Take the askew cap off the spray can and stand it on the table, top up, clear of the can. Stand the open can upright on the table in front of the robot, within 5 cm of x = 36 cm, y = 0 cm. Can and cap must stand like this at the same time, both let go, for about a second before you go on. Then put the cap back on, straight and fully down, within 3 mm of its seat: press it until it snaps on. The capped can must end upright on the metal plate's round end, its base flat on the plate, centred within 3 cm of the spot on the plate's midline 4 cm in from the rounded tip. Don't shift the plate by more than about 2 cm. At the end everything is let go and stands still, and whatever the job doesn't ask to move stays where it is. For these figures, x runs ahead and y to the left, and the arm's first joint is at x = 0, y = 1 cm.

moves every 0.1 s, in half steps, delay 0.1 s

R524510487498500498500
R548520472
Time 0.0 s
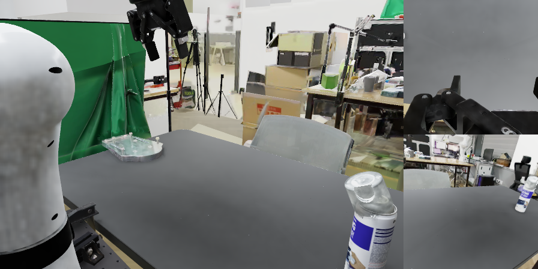C518 R481517402527596512430511570088e396454295

R574528459495502495500
R590532452493502493500
R596534451492502491500
R572524463493500493500
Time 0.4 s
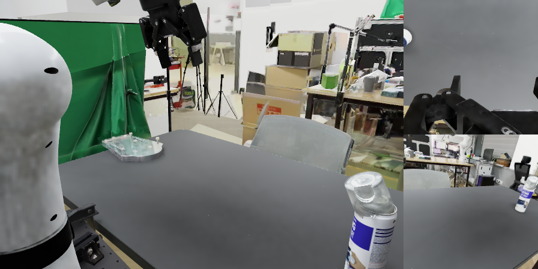C518 R489521397528596510431513571088e396453296

R572524463493500493500
R576522461492500491500
R587526455492502489500
R574522461492502491500
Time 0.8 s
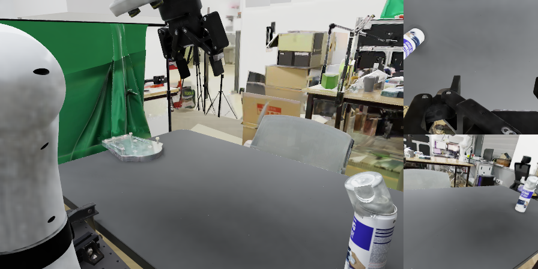C518 R499525392530595507433516572088e397450301

R576524461493500493500
R579524458490500492500
R588526452490500492500
R572522462491500494500
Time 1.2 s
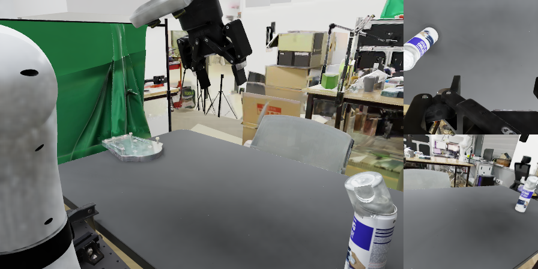C518 R509529387533594503435521573088e398446306

R574524461491500494500
R579524458490502492500
R590524452490502490500
R574520461491500494500
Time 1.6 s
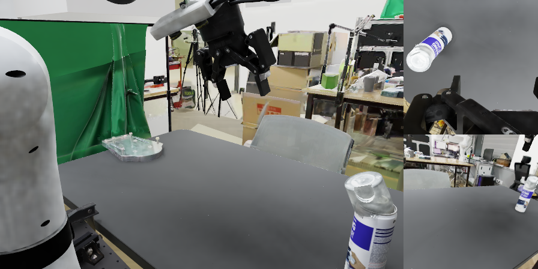C518 R520533380537593498437526573088e402442313

R576522461491500494500
R582522462491500494500
R593522455490500492500
R578518462491500494500
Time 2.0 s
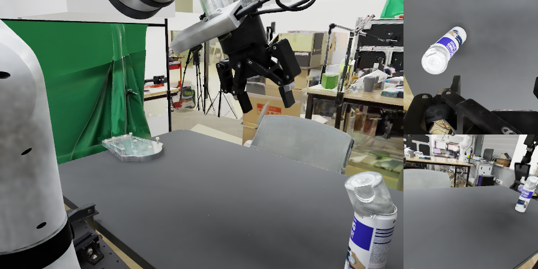C518 R528537375539592495439530573088e407439319

R580522462491500496500
R585524463491500496500
R594528457491500494500
R579522464493500495500
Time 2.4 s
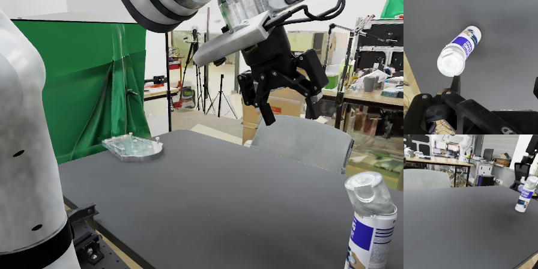C518 R537540369541591492440534573088e415435325

R573526469495502495500
R568524474
R564522475
R559520478
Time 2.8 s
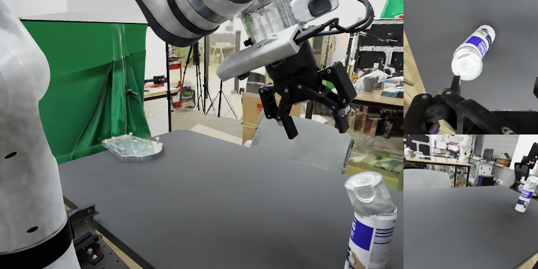C518 R546545365542590489441536572088e424433330

R551516482
R544514485
R538512488
R533510490
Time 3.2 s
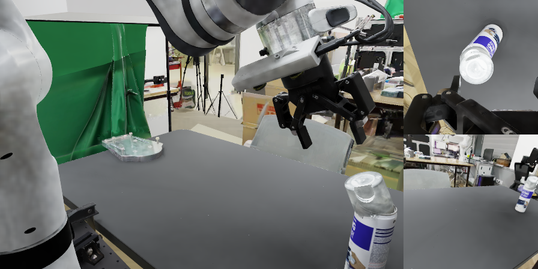C518 R551548362542590489441536572088e431432332

R531510492
R531508490
R531508490
R527506493
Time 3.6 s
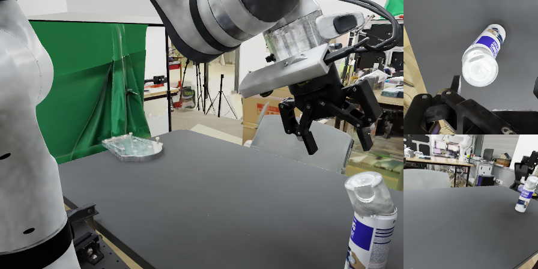C518 R554550361542590489441536572088e434432333

R521502494
R518498497
R516494497
R516494497
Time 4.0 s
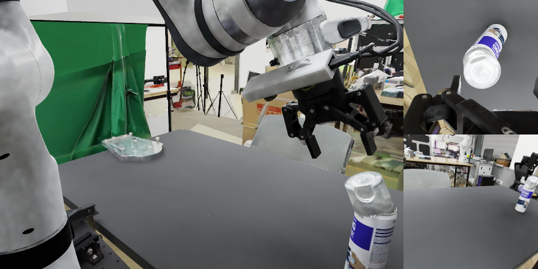C518 R555552361541590489441536572088e437432334

R515494495
R511496496
R508498498
R504498499
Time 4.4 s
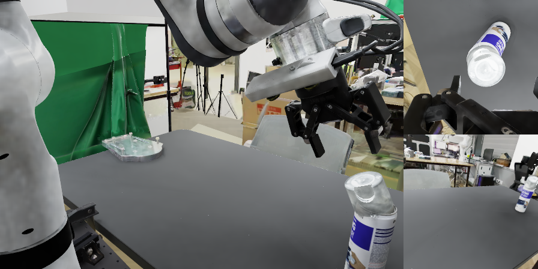C518 R556551360543590489442537572088e437432334

hold
hold
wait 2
R508518498
R519536494
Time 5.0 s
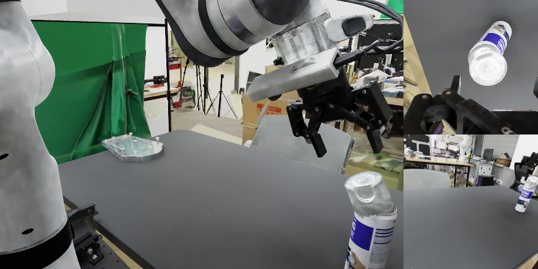C518 R557551360543589489442537572088e438432334

R529556492
R533566492
R532558496
R530550498
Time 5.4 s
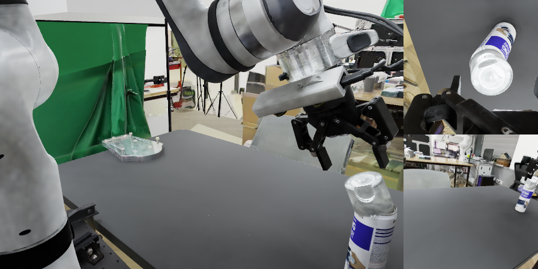C518 R560557358544589488442538572088e445432335

R527540501
R523532502
R519526502
R516520501
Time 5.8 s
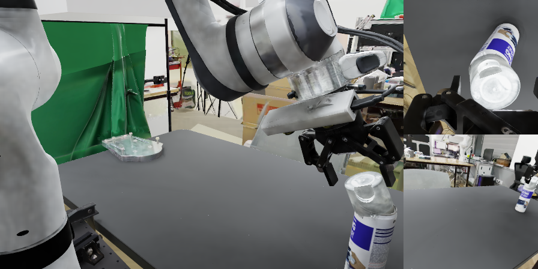C518 R563564358543590488442537572088e453434336

R515518501
R514516499
R512516500
R512516500
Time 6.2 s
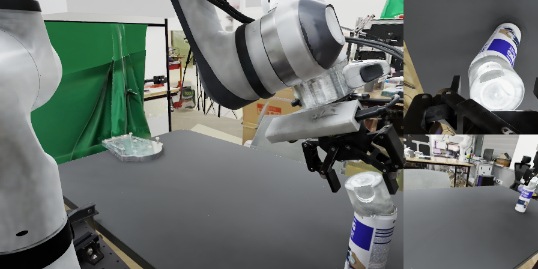C518 R564566358543590488442537572088e457435336

R510510500
R508506500
R506502499
R506498499
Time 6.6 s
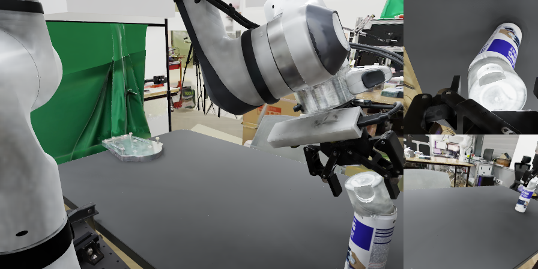C518 R565568358543590489442537572088e460435336

R504498497
R504498497
hold
hold
hold
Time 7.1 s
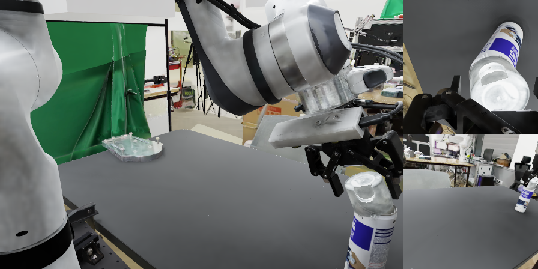C518 R566568358543590489442537572088e460435336

hold
hold
R498500502502498500460
R498500502502500500460
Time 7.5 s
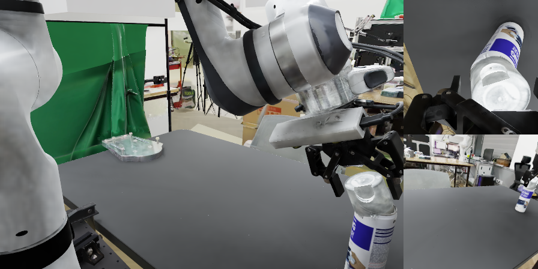C518 R566568358543590489442537572085e460435336

R498500500500500500460
R498500500500500500460
R498500500500500500460
R498500500500500500460
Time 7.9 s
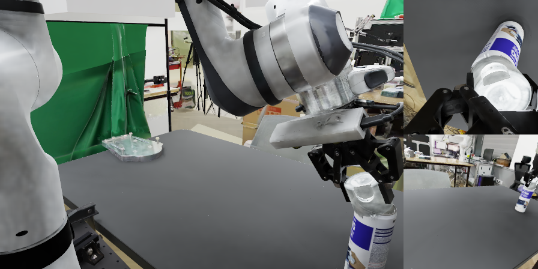C518 R566568358543589489442537572058e460435336

R498500500500500500460
R498500500500500500460
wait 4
R498478500
R498456500
R497420505501500504490
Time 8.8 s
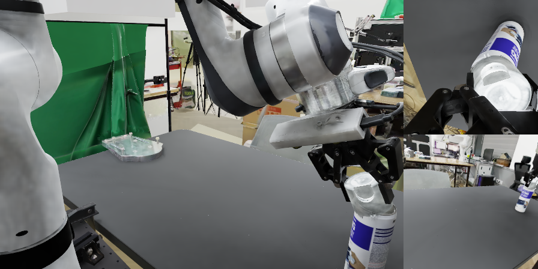C518 R566568358543590490442537573058e459435336

R491390508500498508490
R474416532499498515490
R456452557498496519490
R449490573500496522490
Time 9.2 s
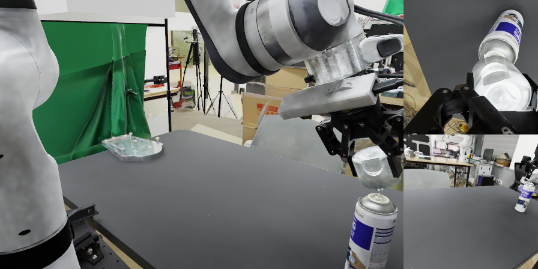C518 R568556361541591491442534574058e452434337

R452524577501496526490
R461542573502496530490
R469550571502496532490
R475560572504496532490
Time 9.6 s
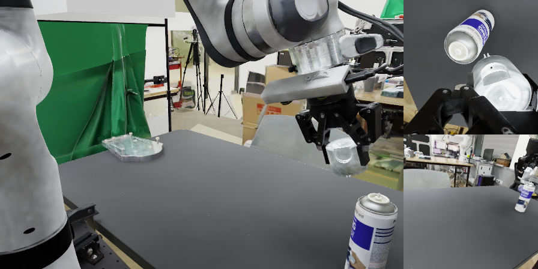C518 R560559374531595493439525575058e452434339

R478568574505496534490
R479572571505496534490
R481578569507496533490
R483580569506496531490
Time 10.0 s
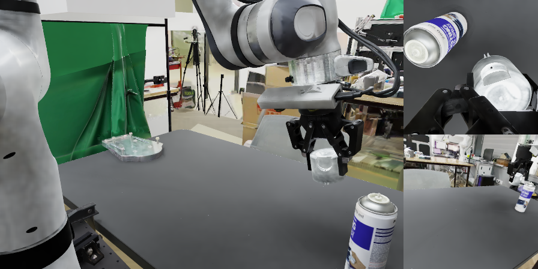C518 R557567382520598495436517575058e459436343

R482582565506496531490
R482584563506496529490
R483588558505496526490
R484588556505496524490
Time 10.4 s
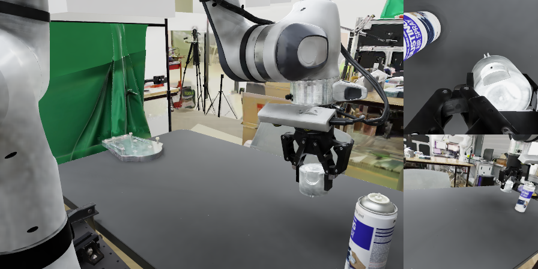C518 R554579390509600498435508575058e470440347

R485592550504496520490
R488592545505498513490
R492586542506498509490
R496564533505500505490
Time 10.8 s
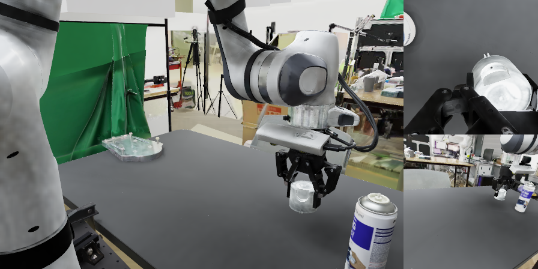C518 R552594396502600498433502574058e480447352

R501556524
R504546520
R503542516
R503538514
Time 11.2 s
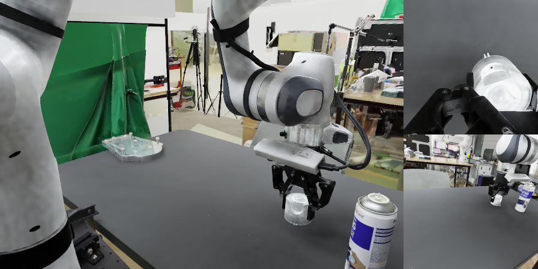C518 R551602399501600500433501574058e485451354

R502532512
R504522509
R503518507
R505518507
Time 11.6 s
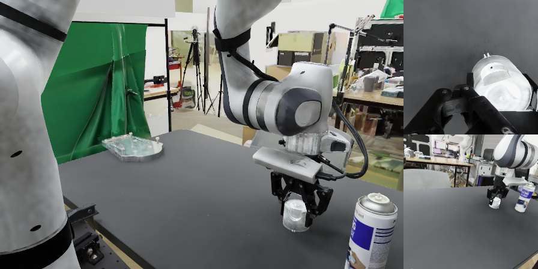C518 R551605399501600500433501574058e487454356

R503520507
R503522507
R503520506
R503514506
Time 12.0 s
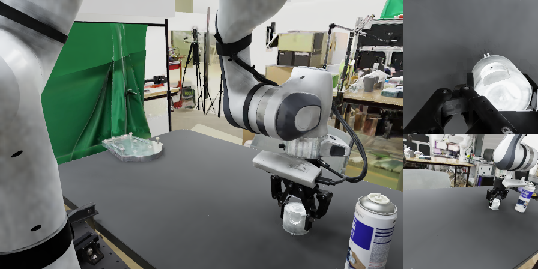C518 R551608400501600500433500574058e488455357

R503508506
R503504506
R503502506
R503502504
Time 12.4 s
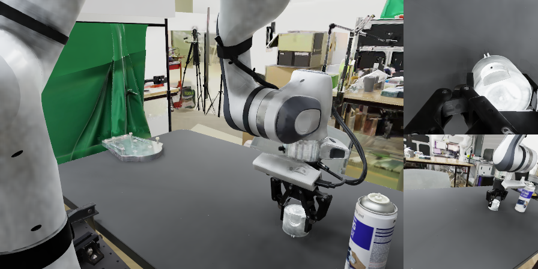C518 R551609400501600500433500574058e489456357

hold
hold
hold
hold
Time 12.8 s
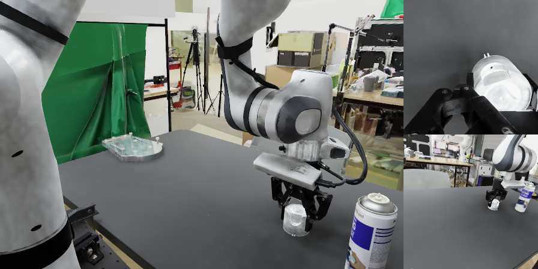C518 R552609400501600500433500575058e489456357

R498502498500500502530
R498500498500500502530
R498500498500500502530
R500498500500500502522
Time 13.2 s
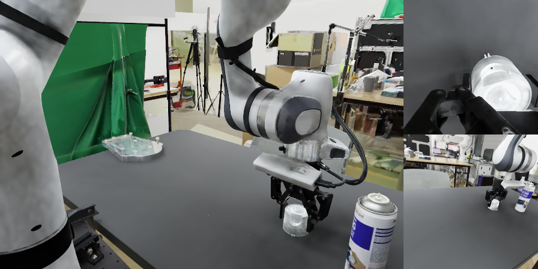C518 R551609400501600500433500575071e489456357

R502468498500500502513
R501438496
R501398485
R500362478
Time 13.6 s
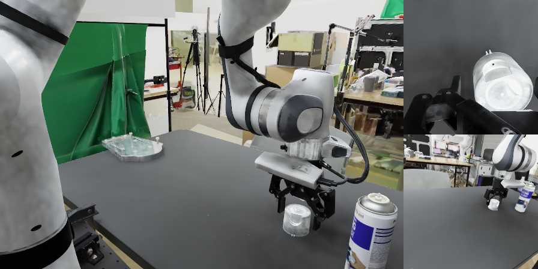C518 R553606400501600500434501575088e487454356

R499338462
R496328450
R495334434
R493344422
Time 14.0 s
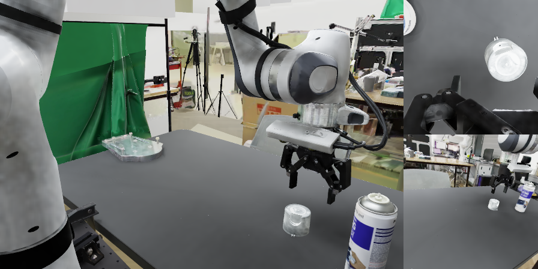C518 R558587396501600499435502576088e479447351

R497360409503496504500
R499372402503494504500
R501400402503494504500
R502424406503494504500
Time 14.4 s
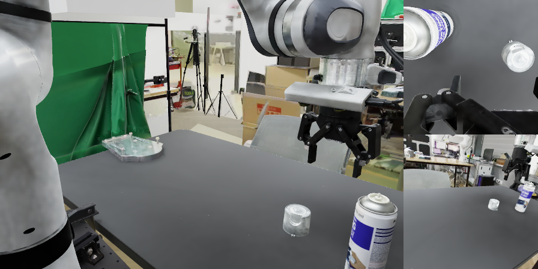C518 R562567383502600498435502576088e469439344

R502442414505496505500
R495462444505496505500
R497474452505496505500
R498482460505494505500
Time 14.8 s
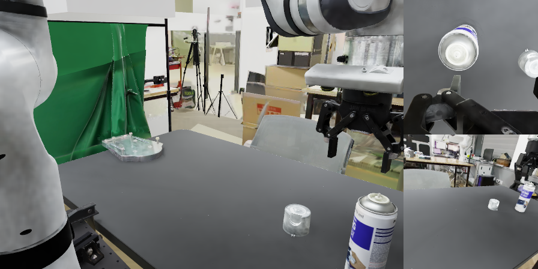C518 R565560370502600498435503576088e464437340

R500484459505494505500
R503484461507494503500
R502486469507494503500
R499488476507496503500
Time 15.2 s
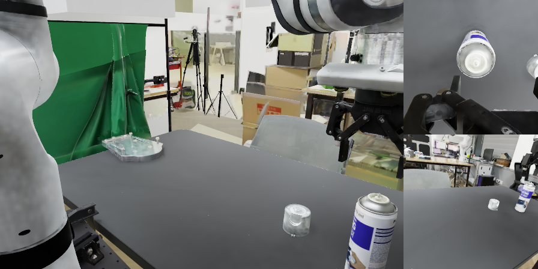C518 R567559363501600497435503576088e464437339

R497490484507496503500
R496492489507496503500
R496494491507494503500
R498496490507494503500
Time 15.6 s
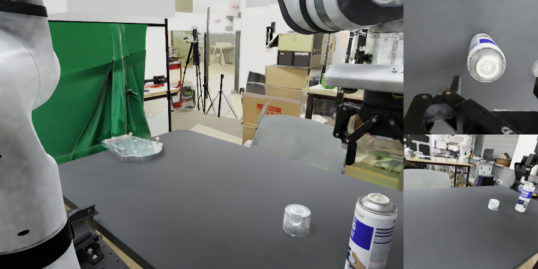C518 R568559359502600497435503576088e464437338

R498496488507494503500
R497496494507496503500
R496496499507496503500
R495496505507496503500
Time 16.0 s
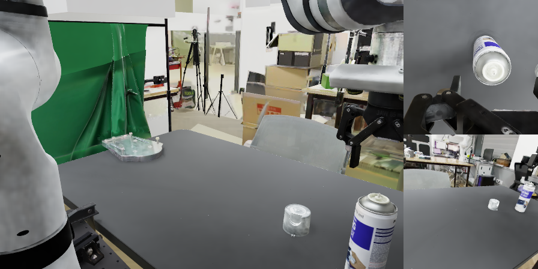C518 R569559357502600497435503576088e464437338

R495496507507496503500
R495496507507496503500
R495496507507496503500
R495496505505496503500
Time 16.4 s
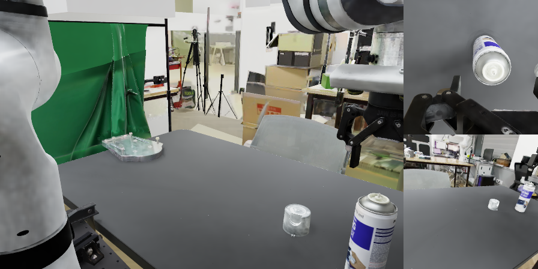C518 R569559357501600498435502576088e464437338

R496496503
R496496503
R498498502
hold
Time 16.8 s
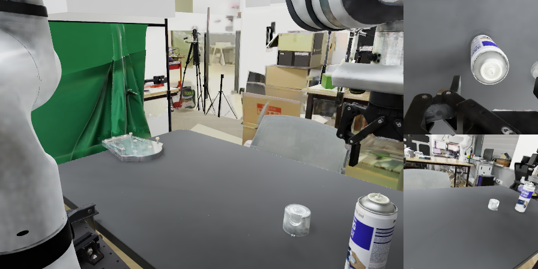C518 R568558357500600500433500575088e464437338

hold
hold
hold
hold
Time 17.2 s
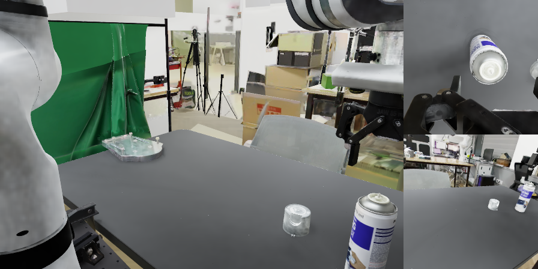C518 R568559358500600500433500574088e465437338

R500522500
R498546500
R500570502
R502582502
R505574503
R506566501
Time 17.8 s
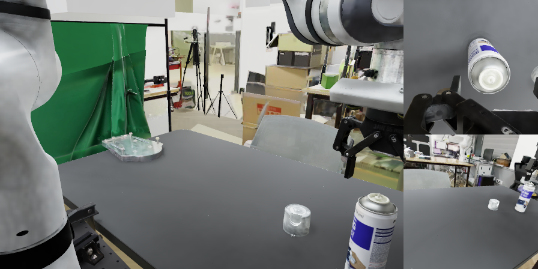C518 R567566358498600500433499574088e468439338

R506554501
R506546501501500494500
R506540501501500494500
R504532499499500494500
